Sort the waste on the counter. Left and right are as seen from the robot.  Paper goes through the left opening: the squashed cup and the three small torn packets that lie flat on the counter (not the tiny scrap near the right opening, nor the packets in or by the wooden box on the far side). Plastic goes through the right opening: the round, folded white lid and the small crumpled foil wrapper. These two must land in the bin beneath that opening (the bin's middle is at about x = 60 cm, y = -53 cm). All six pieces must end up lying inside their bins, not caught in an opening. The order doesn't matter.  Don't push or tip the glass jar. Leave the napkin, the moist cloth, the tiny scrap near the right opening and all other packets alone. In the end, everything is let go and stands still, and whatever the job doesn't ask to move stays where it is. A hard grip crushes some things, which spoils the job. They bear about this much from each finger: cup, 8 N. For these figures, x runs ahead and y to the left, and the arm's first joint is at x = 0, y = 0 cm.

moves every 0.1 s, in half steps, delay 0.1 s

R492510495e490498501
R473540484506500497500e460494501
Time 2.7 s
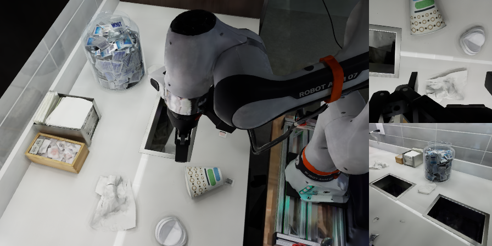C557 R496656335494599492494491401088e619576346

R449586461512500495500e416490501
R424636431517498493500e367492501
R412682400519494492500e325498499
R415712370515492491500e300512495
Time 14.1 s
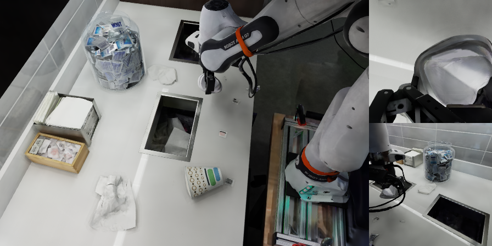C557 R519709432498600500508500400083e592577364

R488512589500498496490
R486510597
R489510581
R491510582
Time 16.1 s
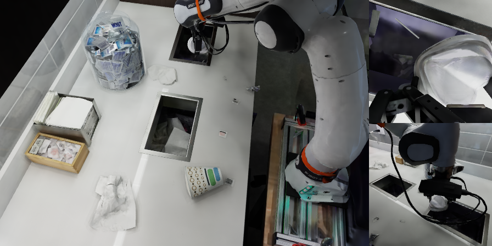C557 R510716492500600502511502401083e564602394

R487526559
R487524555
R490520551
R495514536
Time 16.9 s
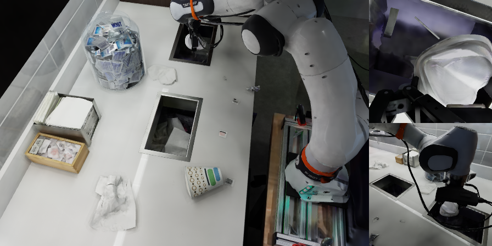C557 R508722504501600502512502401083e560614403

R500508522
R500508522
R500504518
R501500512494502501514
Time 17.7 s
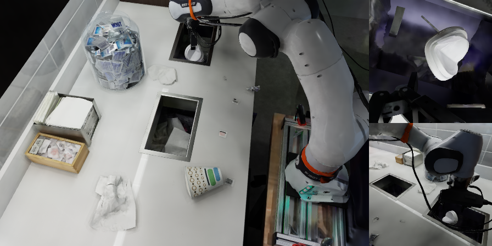C557 R507724508501600502512502401089e560618406

R506496503494502501500
R506496501494502501500
R506498503
R504498502
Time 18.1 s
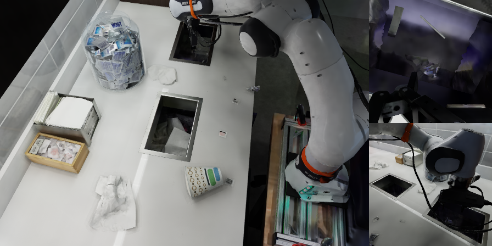C557 R507723508500600500512500401089e560618407

hold
hold
hold
hold
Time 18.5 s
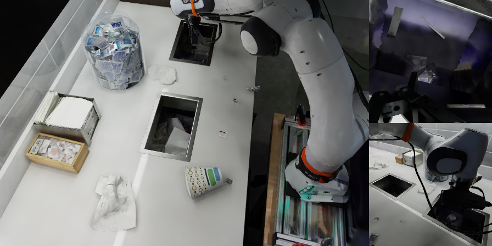C557 R507723508500600499511499401089e561619408

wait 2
R506498501e500494496
R518492498e507482493
R535484493502502498500e515466487
R556472485e526444480
R581460473502504498500e541420467
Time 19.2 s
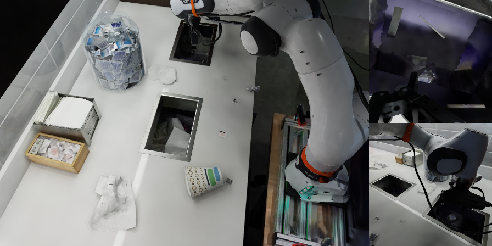C557 R508723508500600499511499401089e562618408

R600450456502506500500e554396455
R614444438e567378440
R624442414e579368425
R630446391e588362409
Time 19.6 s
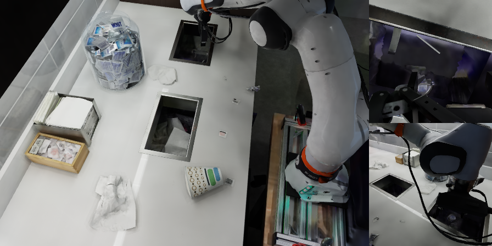C557 R520718506501600499508499400089e567609405

R632450367e597362396
R632458347e605366383
R629464331e610376371
R626472318502496502500e612386361
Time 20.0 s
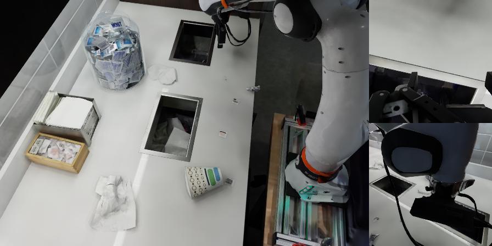C557 R538711494502600498507498400089e578594395

R621482312504494504500e613400355
R615490309506492505500e611416351
R607500311506492505500e607430349
R598506318506490505500e599444352
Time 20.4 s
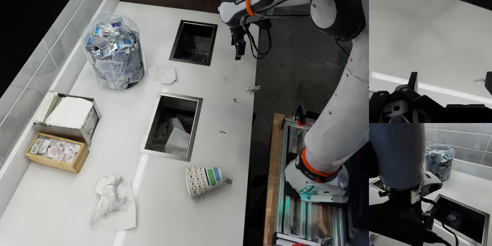C557 R554709473502600497509496400089e590582380

R587510329508490505500e591458357
R574514346508490505500e582470369
R562514365508492503500e570480384
R550514390508494503500e559488401
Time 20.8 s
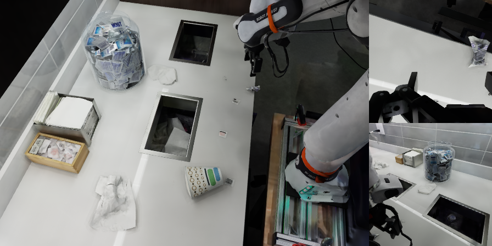C557 R565711452501600496512496401089e600576365

R535510419508496503500e545492422
R523506446508498505500e531496442
R515504465508498503500
R512504477508498503500
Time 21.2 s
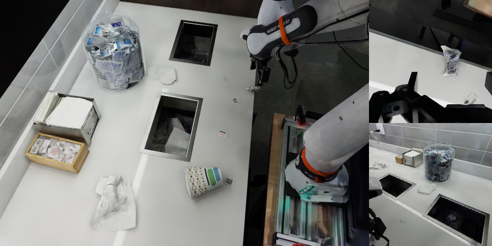C557 R569712442501600497514497401089e605575357

R510506481506498503500
R510508483506498503500
R510508483
R510506481
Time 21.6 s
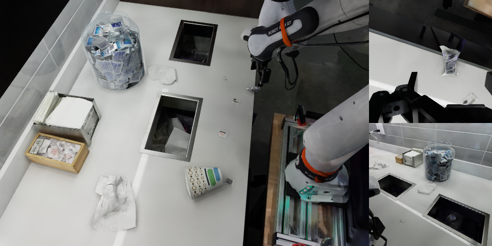C557 R569712442501600498515498401089e606575355

R507504485
R505500490
R502500496
hold
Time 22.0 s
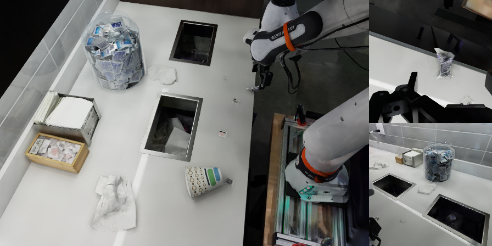C557 R571712439500600500515500401089e607575353

hold
R500502504
R500502504
R500502504
R500502504
R500502504
R500502504
R500502504
R502524504498502500460
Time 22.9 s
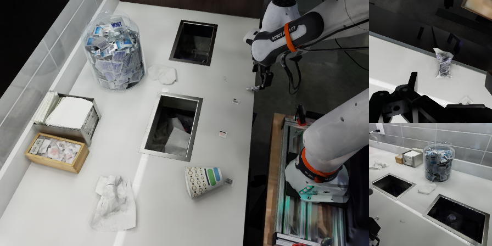C557 R571712439500600500515500401089e607575353

R501540506498502500460
R501552506500502500460
R502544502498502500468
R502540500498502500478
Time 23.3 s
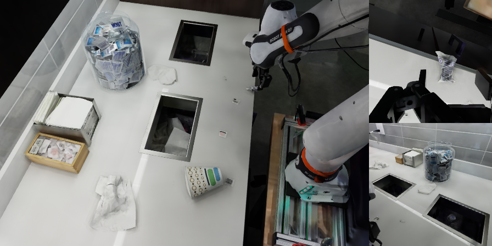C557 R571716440500600500515500401064e605575356

R500534498498502502487
R498528500
R498526500
R498524498
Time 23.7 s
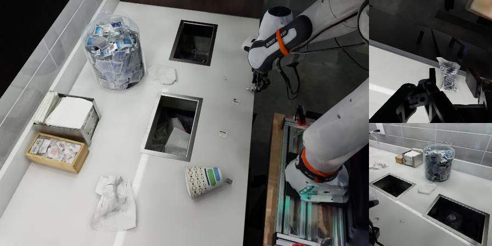C557 R572721440501600500515500401046e603576361

R496516498
R496514498
R496512498
R494510497
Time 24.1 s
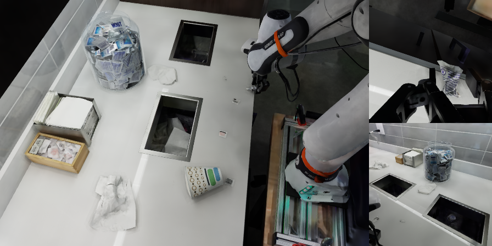C557 R572724440502600500516500401046e601576364

R494508497
R494508497
R494506497
R494506497
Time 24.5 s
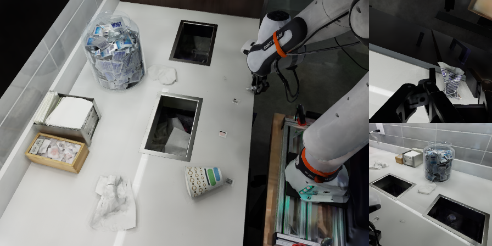C557 R572725440502600500516500401046e601576365

R494506497
R494504497
R494504495
R494504495
R494504495
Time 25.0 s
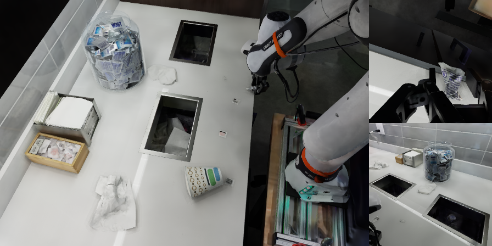C557 R572725440501600500515500401046e600576365

R496504496
R496504496
R496504496
R496504496
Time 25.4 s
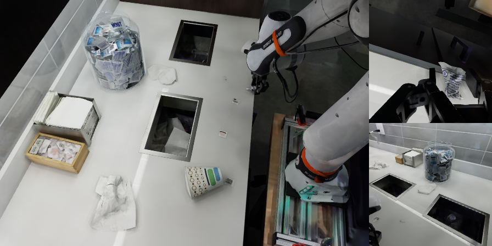C557 R571725440500600500514500401046e600576365

R499504494
R499504494
R499504494
R499504494
R501504494
R499500494
R499498494
R499498494500500498469
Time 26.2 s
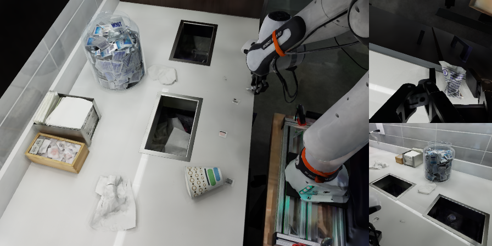C557 R571725441499600500514500401046e600576365

R499498494500500498469
R499498494500500498471
R498498496500500498480
R500500498500500498489
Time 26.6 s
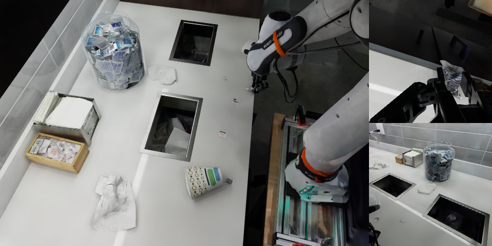C557 R571725440499600500514500401026e601576364

R500500498500500498489
R500500498500500498489
R490482503
R477466508
R458452524500502498490
R442438541500506498490
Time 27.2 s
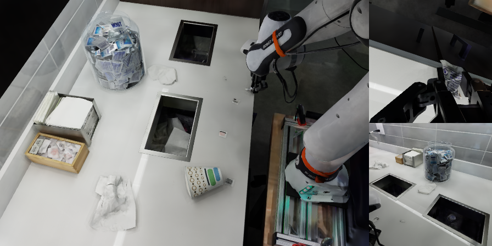C557 R570724440499600500515500401026e601576364

R440434547498508498490
R437444559498510498490
R436460567498512498490
R433474575496514496490
